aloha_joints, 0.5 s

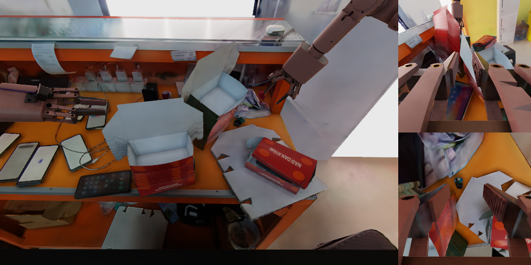R joints 8 56 10 -48 101 80 70, 622 -260 178, 25 28 -93, -59 -71 -38, 50. L joints 34 11 -39 -108 -153 37 83, 435 254 277, 26 -93 -28, -94 -17 -29, 22. Torso joints 81. Base. Head 0 46. Camera 58 0 575, 69 0 -72, 0 -100 0
[0.591, 0.199, -0.680, -1.890, -2.678, 0.646, 1.449, 0.27, 0.140, 0.973, 0.171, -0.845, 1.760, 1.392, 1.215, 0.61, 0.081, 0.000, 0.000, 0.000, -0.001, 0.798]

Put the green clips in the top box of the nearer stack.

[0.657, 0.270, -0.766, -1.836, -2.612, 0.680, 1.431, 0.28, 0.119, 1.030, 0.181, -0.767, 1.752, 1.377, 1.242, 0.63, 0.081, 0.000, 0.000, 0.000, 0.000, 0.797]
